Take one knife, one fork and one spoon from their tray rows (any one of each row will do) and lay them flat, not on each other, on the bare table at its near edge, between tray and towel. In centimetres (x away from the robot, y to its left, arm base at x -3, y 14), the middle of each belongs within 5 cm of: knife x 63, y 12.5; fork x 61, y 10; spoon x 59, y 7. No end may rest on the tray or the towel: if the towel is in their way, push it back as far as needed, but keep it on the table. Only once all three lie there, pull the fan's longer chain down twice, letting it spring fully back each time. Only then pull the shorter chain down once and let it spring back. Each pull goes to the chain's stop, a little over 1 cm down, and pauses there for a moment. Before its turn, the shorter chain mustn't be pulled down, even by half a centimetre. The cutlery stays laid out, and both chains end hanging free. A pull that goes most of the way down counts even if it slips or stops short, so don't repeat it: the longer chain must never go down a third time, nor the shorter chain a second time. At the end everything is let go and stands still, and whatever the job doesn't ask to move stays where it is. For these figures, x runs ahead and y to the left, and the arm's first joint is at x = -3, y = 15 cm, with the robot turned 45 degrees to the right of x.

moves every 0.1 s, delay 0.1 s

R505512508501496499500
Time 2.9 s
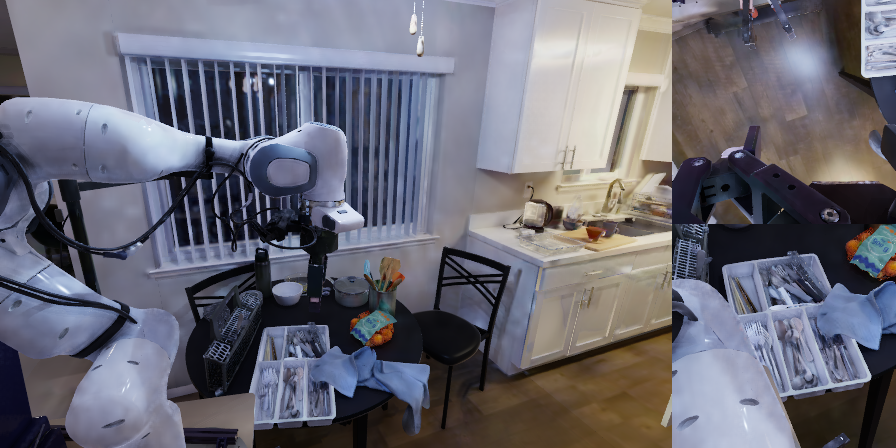C518 R490597403494600497503503600088e383528360

R509524515501492499500
R510528517501491499500
R512534522501488499500
R514537525502487499500
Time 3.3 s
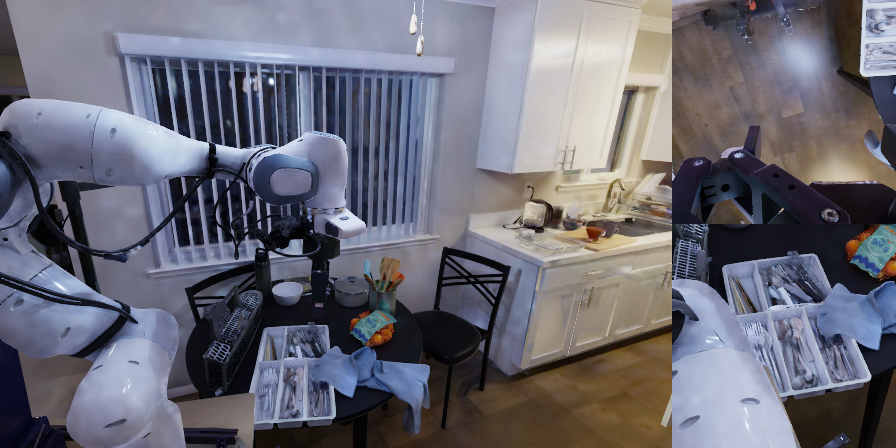C518 R492604406496600497497503600088e385527360

R516540528503485499500
R512532523503488500500
R512533524503488500500
R513534526503487500500
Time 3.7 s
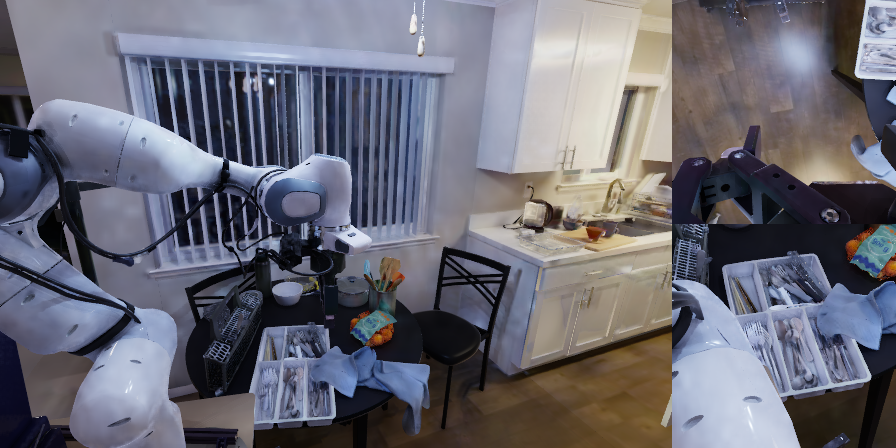C518 R496614412498600498486502599088e391525361

R515538529503486499500
R512532525503488500500
R512534525503488500500
R513535526503487500500
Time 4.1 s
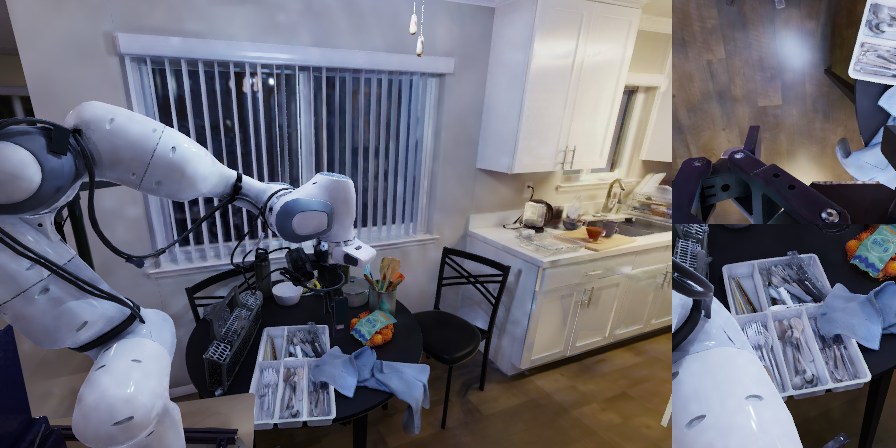C518 R499623418499600499474501597088e399523363

R515538528503486499500
R512532524503488500500
R512534524503488500500
R514535525503487499500
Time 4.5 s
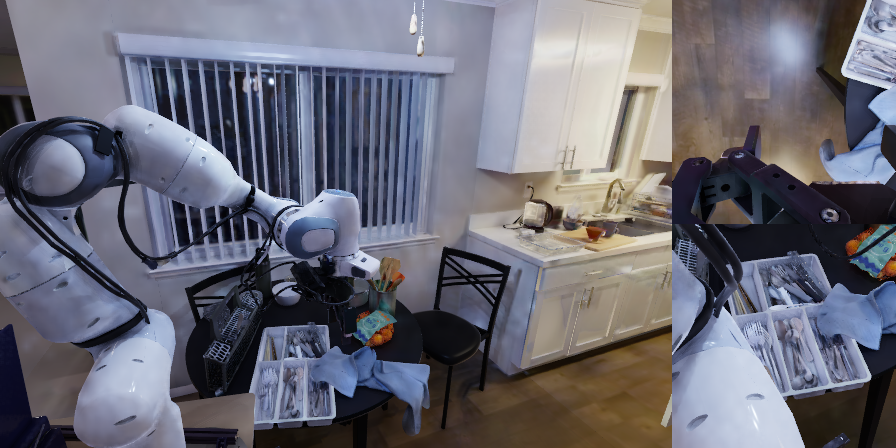C518 R503634425501600501462499593088e409521367

R516538528503485499500
R513532524502488499500
R514534524501488499500
R516535525501487499500
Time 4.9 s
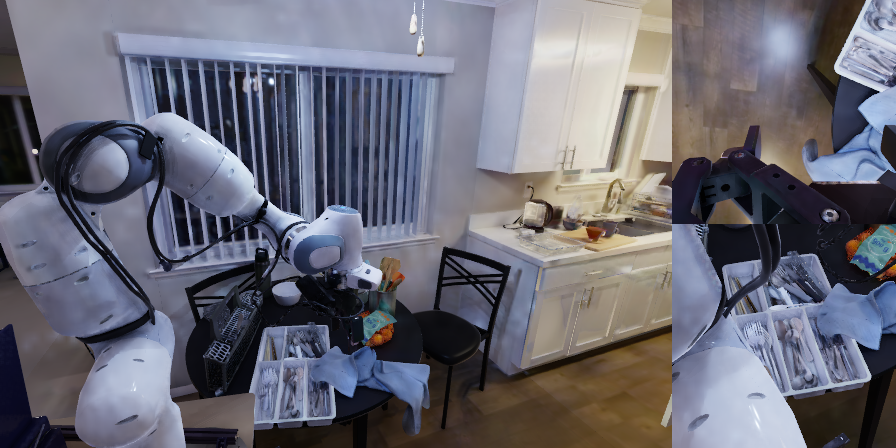C518 R506644431502600503453498588088e419521371

R519537528501485498500
R517530524501487499500
R519533525501487499500
R520534527501486499500
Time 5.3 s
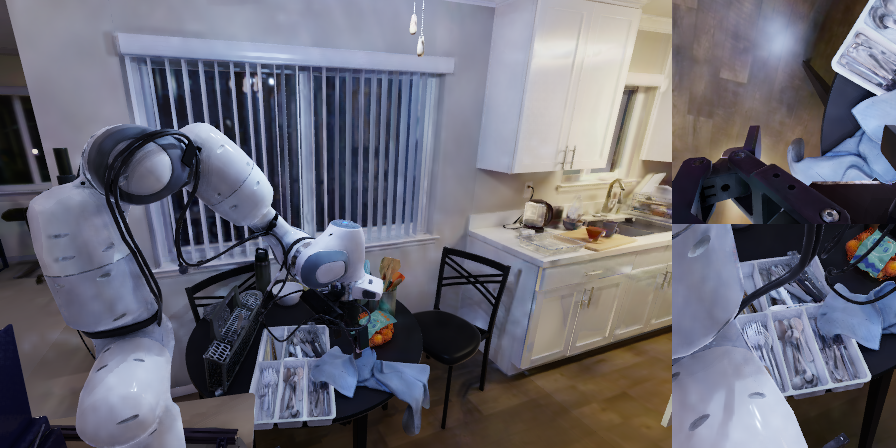C518 R509654436503600505443498582088e429522375

R522538530502485498500
R519532526502487499500
R519534527502487499500
R520536528501486498500
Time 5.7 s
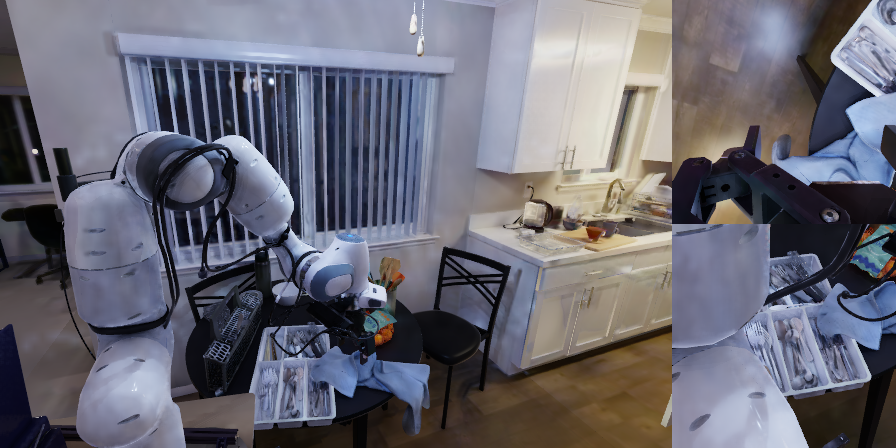C518 R512662442503600506435497576088e439525379

R522539530502485498500
R518533526501487498500
R519535527502487499500
R521536528502486498500
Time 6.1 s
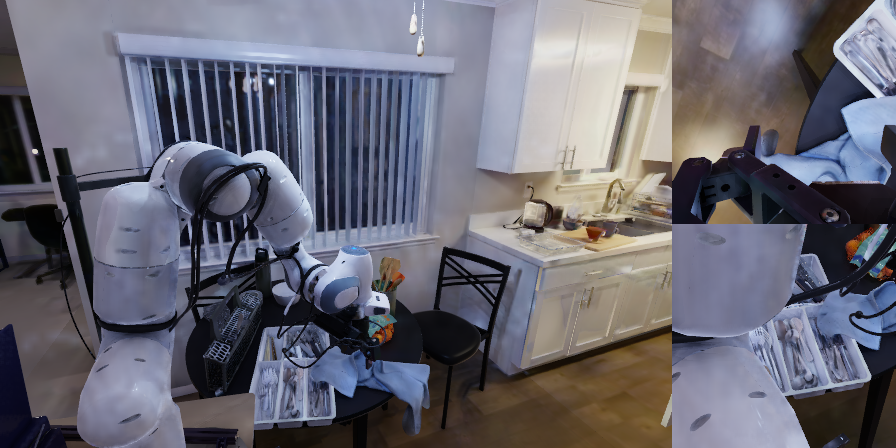C518 R515672448504600508427497568088e450530383

R523539530502485498500
R521533525501488498500
R521536525501487498500
R523538526502486497500
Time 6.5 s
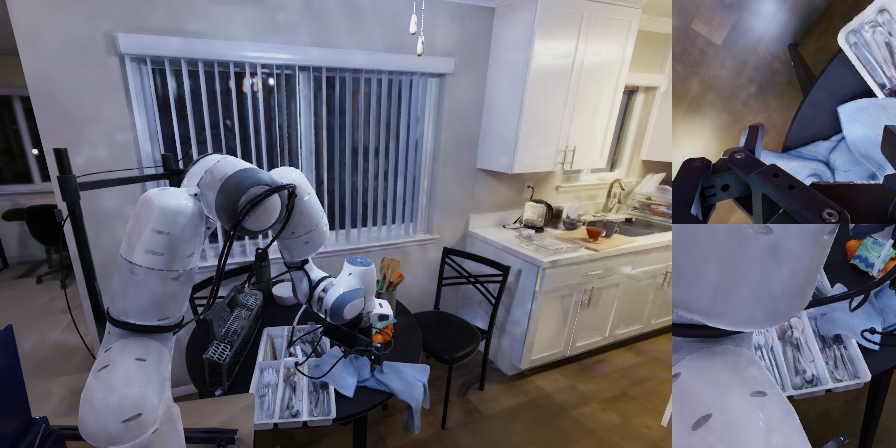C518 R519682455504599510419497558088e460537388

R524541529502485497500
R521535524501488497500
R522537525501487497500
R523538527502486497500
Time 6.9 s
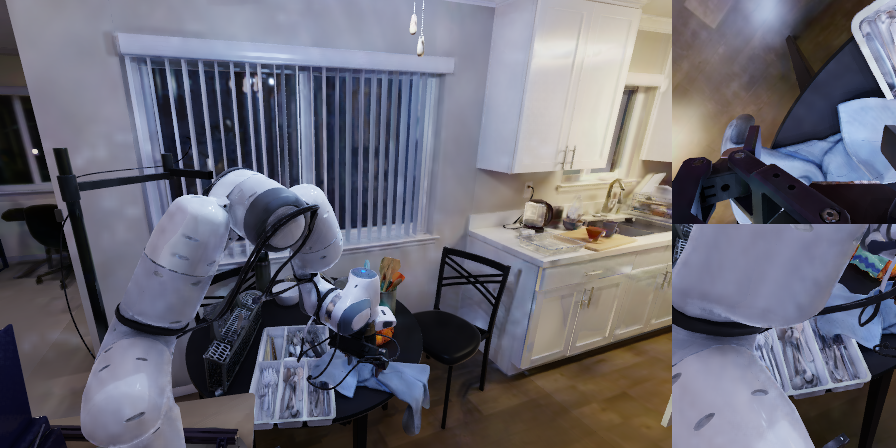C518 R522691460504599512413497550088e468544392

R525541530502485497500
R522535525502488497500
R522538525502487497500
R522540526502486496500
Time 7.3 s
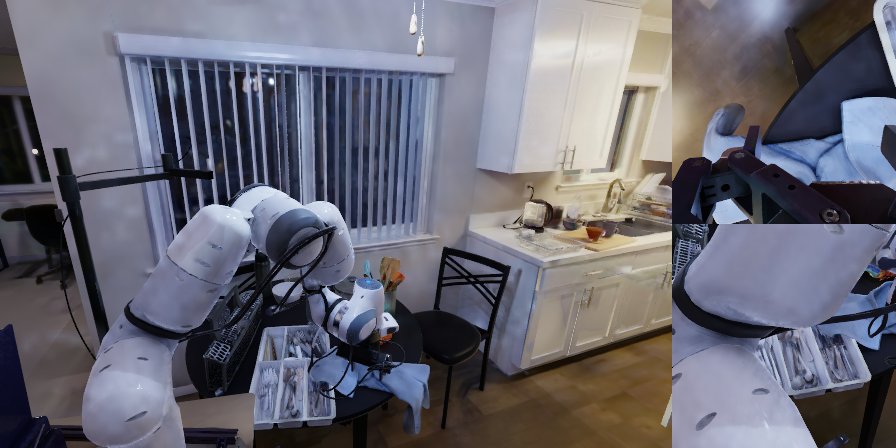C518 R525700466503599514408497540088e474553396

R523543528502485496500
R521536524501488496500
R520539524501490496500
R520541524501492496500
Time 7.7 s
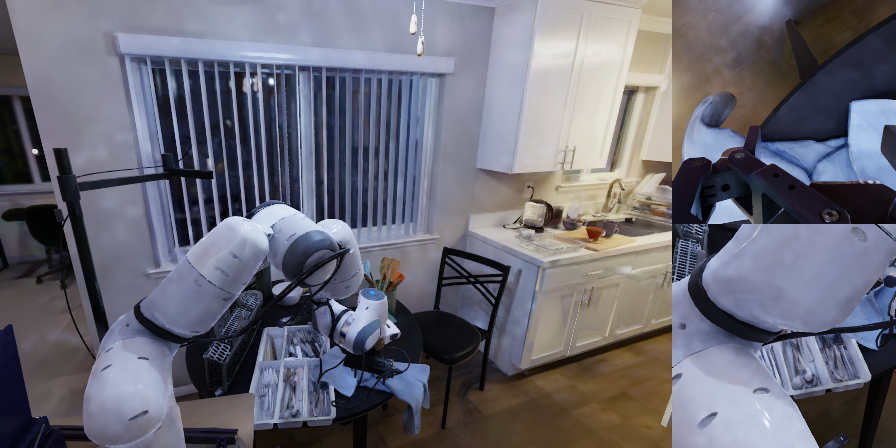C518 R528710471503599516405498530088e480563399

R519542525501493497500
R518538523501494497500
R517535520501495497500
R516531517500496497500
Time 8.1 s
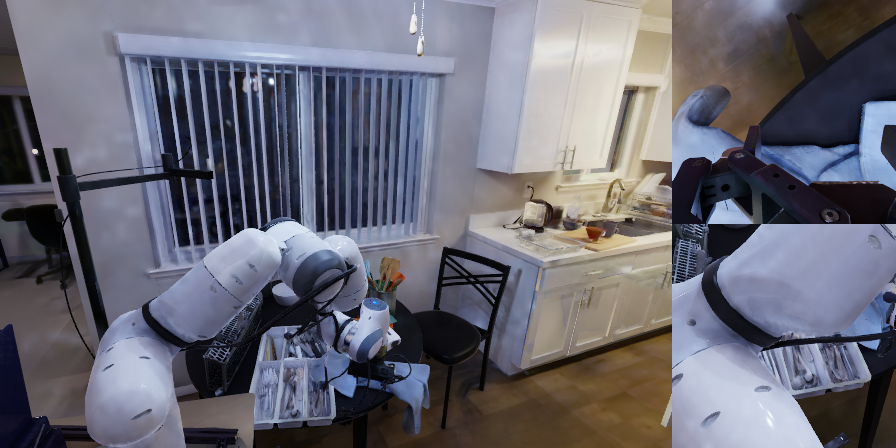C518 R530721476502599517403498526088e483573403

R515526514500496497500
R514522513500497497500
R512519511500497497500
R512516509500497497500
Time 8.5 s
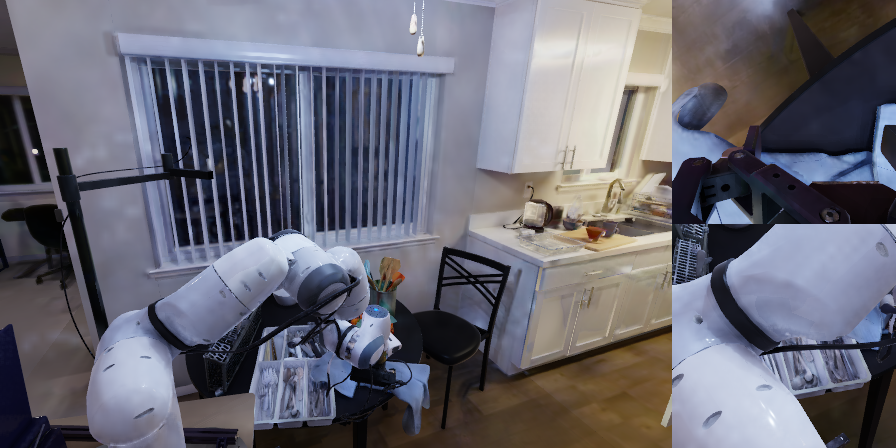C518 R531727479502598517403498525088e484579405

R511514508500497497500
R511513508500497497500
R511513508500497497500
R510512507499497497500
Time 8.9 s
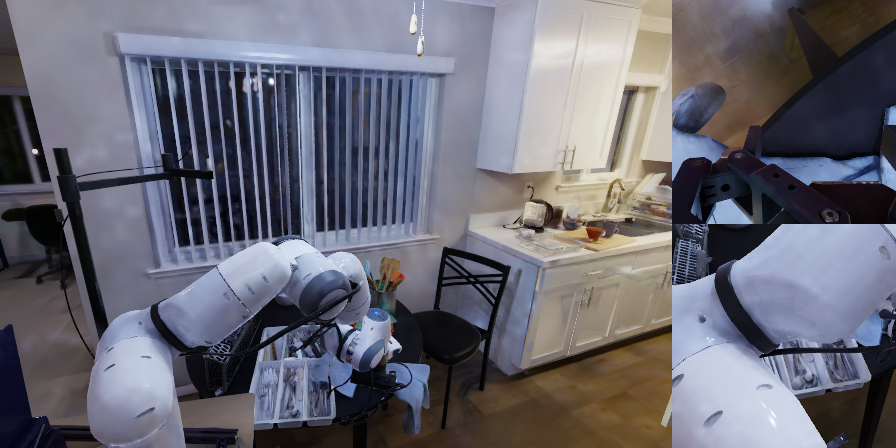C518 R532730480502598517403498525088e485583406

R509509506499497497500
R509507505499497497500
R509505504499498497500
R509503504499498497500
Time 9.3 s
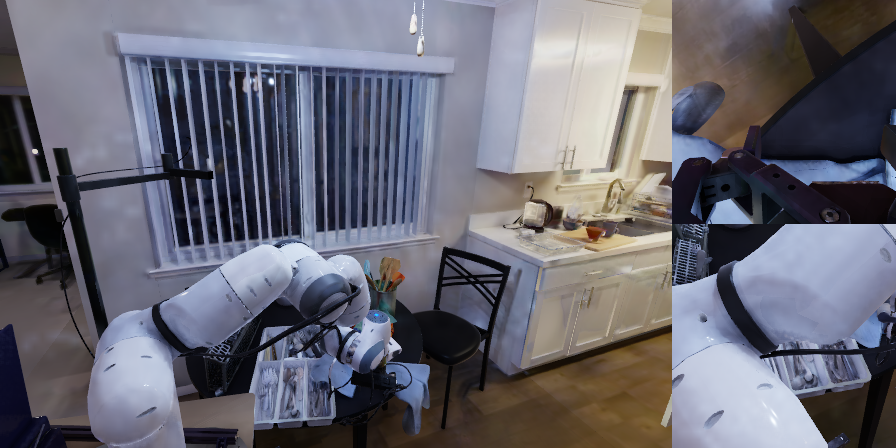C518 R532731481503598517403499525088e485585407

R508503503499498497500
R506503503
R504503502
R502502501
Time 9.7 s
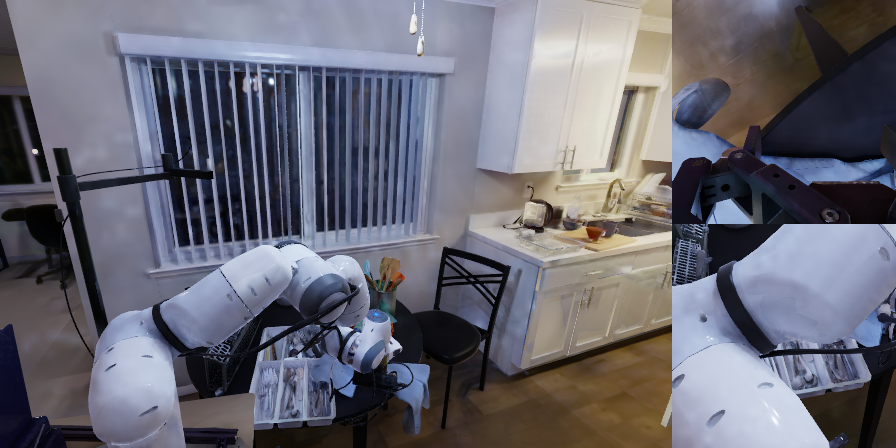C518 R534732482505598517403501523088e484585408

hold
hold
hold
hold
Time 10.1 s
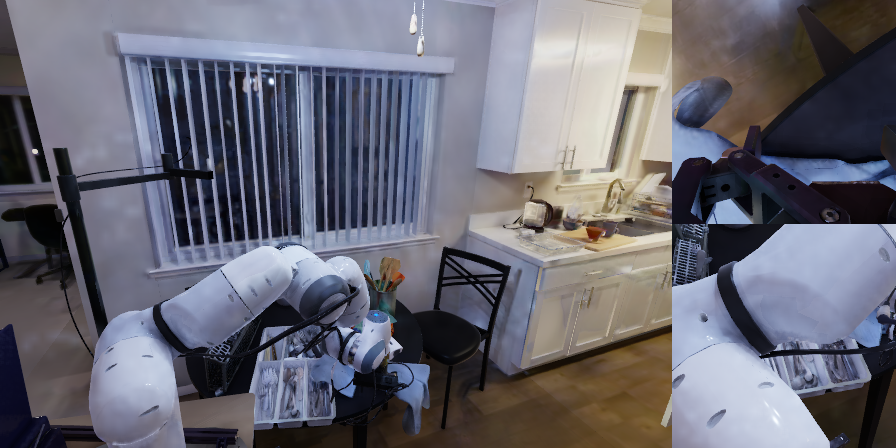C518 R534733482505598517403501523088e484586408

hold
R499502501
R499505502
R499506502
R499509503
R499510504
R499510504
R500510504
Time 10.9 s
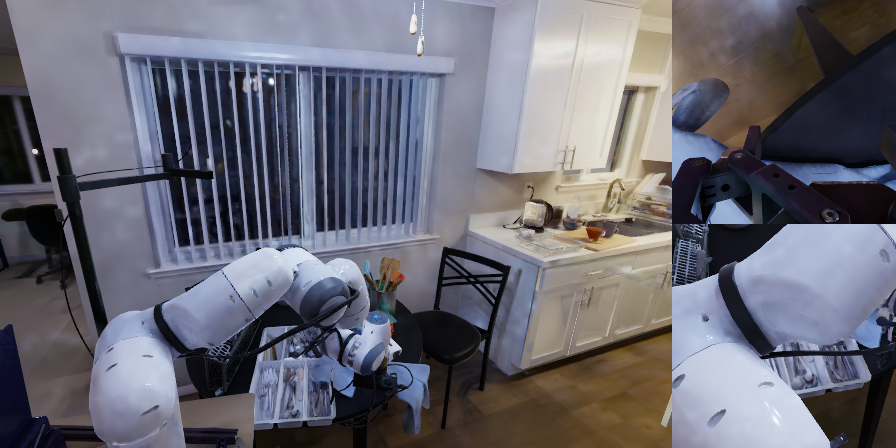C518 R534735482505599516403501523088e484588409

R501511504
R501508503
R501509503
R501509502
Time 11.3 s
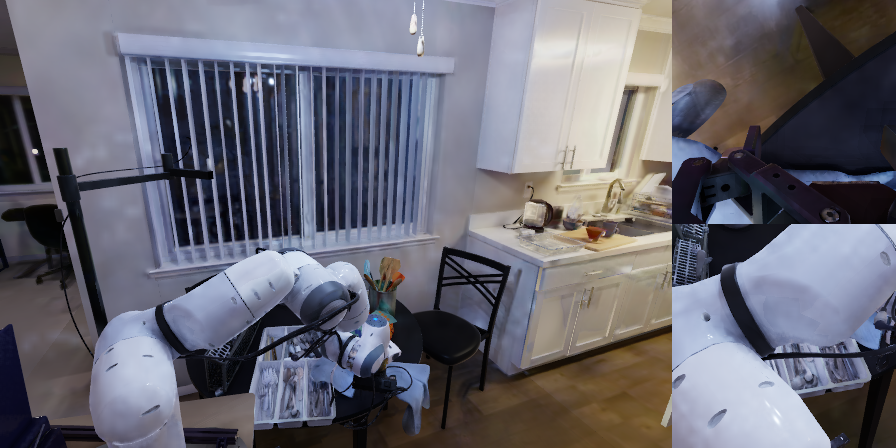C518 R533737483504599516403501523088e484590409

R502510502
R502511502
R502509502
R501509502
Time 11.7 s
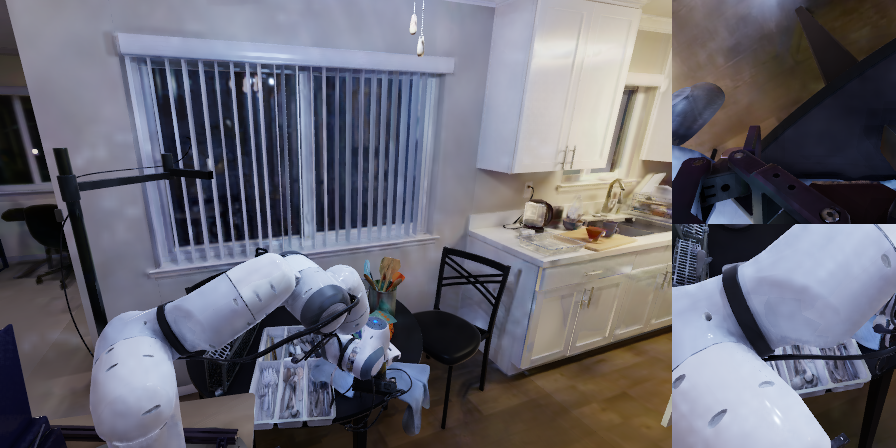C518 R533740482504599516403501523088e484593410

R501509502
R502510503
R502511503
R501513502
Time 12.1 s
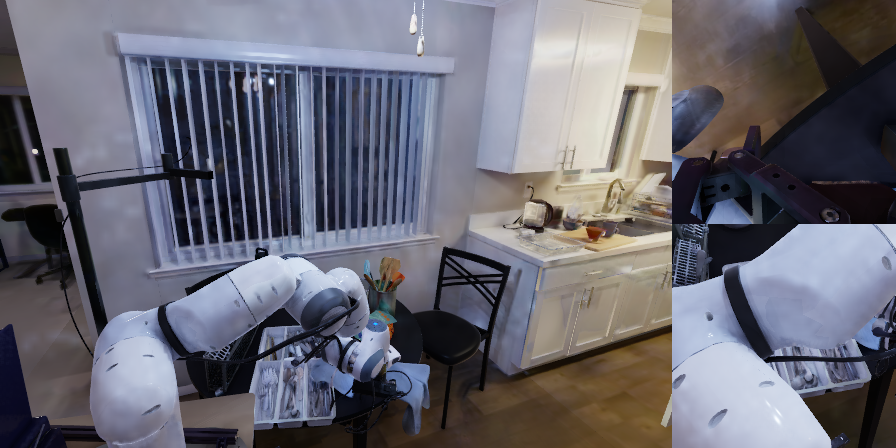C518 R534741483504599516403501523088e484594410

R500516501
R500516501
R500500500
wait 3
R499498504
R498495509
R498495520502500500500
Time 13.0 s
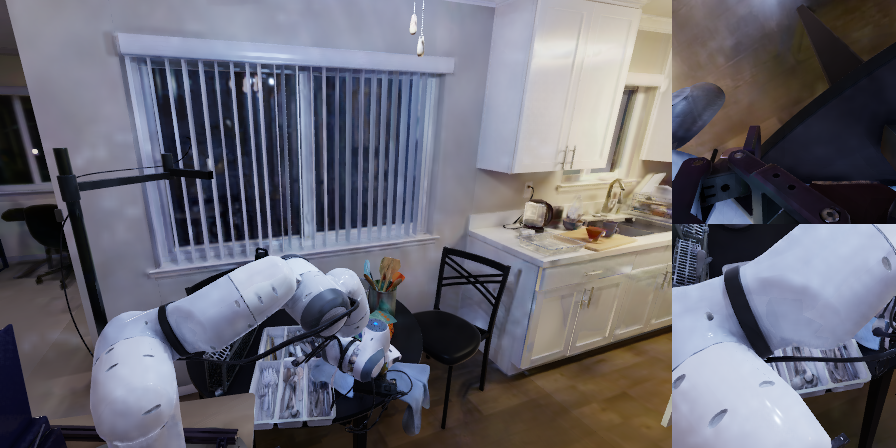C518 R534741483505599516403501523088e484594411

R498495529504500499500
R498496537506501499500
R498499542507501499500
R498501544508502499500
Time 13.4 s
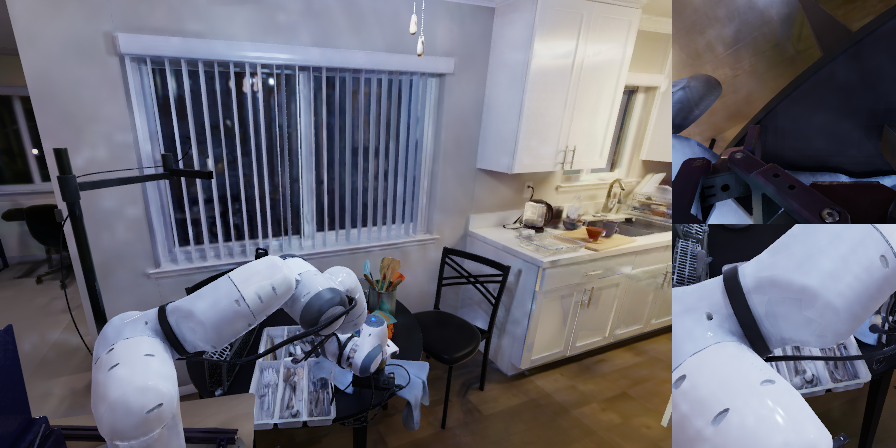C518 R533739491506598520402502521088e483596412

R499502545509502499500
R500503545510503500500
R501502545510503500500
R502502543509503500500
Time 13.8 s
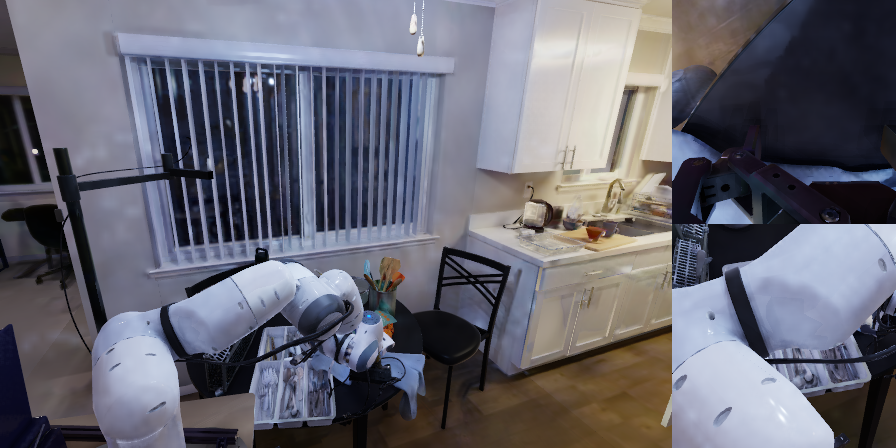C518 R532739504508596528402502521088e481601415

R503502539508503500500
R503502535507503500500
R503501526506503500500
R502500525506503500500
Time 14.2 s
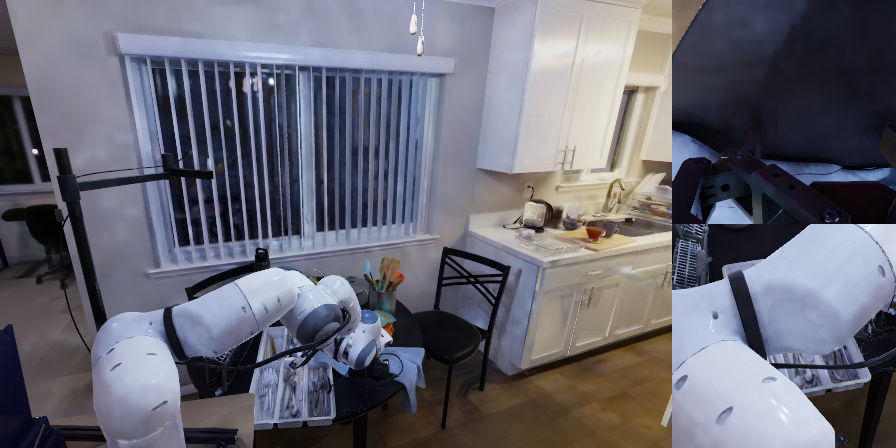C518 R532740510509595531402502521088e480606416

R501499524506503501500
R501499523506503501500
R501499521505503501500
R501500519505502501500
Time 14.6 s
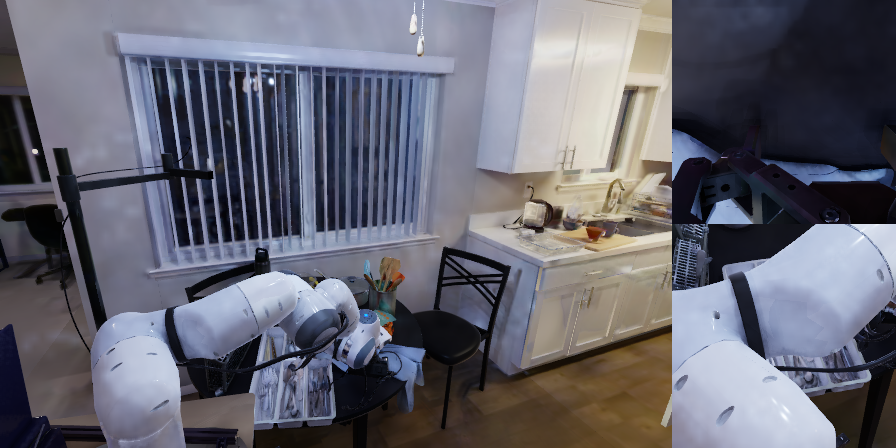C518 R532739515509594534402502521088e479609417

R501500518505502501500
R501499519505502501500
R500498518504502501500
R500497516504502501500
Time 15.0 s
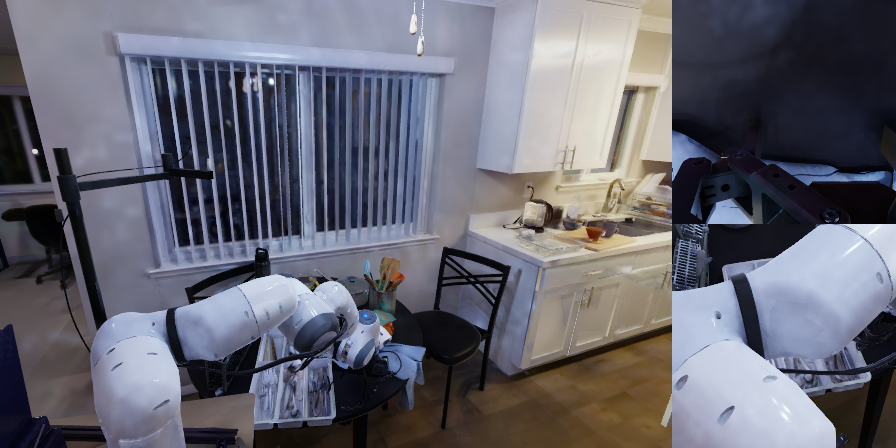C518 R532740517510593535402502522088e478611417

R499497514504502501500
R499497512503502501500
R499497512503502501500
R499497512503502501500
